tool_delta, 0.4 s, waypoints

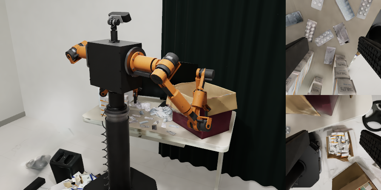R 383 703 1516, 15 97 20, 76 1 -65, 73. L -58 752 1902, 2 100 -2, -5 -2 -100, 73. Camera 918, 0 34 94, 100 0 0

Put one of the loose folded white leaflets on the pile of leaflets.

L511523505501499495500
